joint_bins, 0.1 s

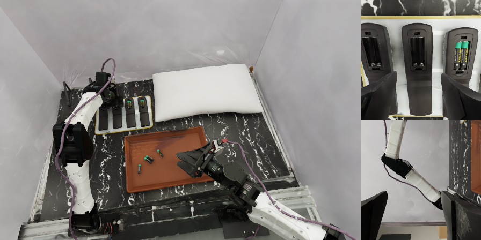R joints 45 32 14 17 -3 91, 171 -65 229, 66 75 -2, -2 -1 -100, 82. L joints -7 134 117 -42 -6 -9, 552 257 65, 54 4 -84, 8 -100 0, 65. Camera -83 -50 917, 52 -3 -85, -8 -100 -1

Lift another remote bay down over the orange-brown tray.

128 128 128 128 128 128 233 123 132 132 128 123 122 185
